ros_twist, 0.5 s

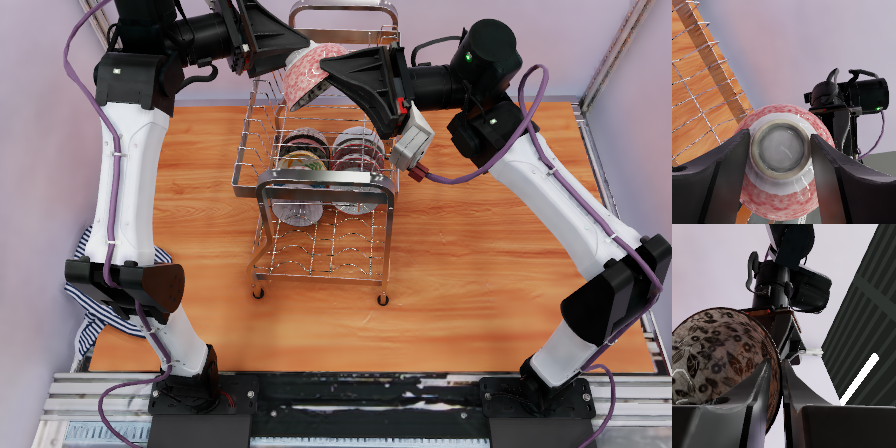R 297 59 523, -20 97 11, -22 -16 96, 6. L 362 106 510, 43 -90 -11, -43 -31 85, 50. Camera -189 30 962, 51 3 -86, 1 -100 -3

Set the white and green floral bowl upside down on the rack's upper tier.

right_twist: {linear: {x: 0.000, y: 0.000, z: -0.003}, angular: {x: 0.00, y: 0.01, z: 0.00}}
right_gripper: {position: 0.042}
left_twist: {linear: {x: 0.001, y: 0.002, z: 0.000}, angular: {x: 0.00, y: -0.01, z: 0.01}}
left_gripper: {position: 0.008}
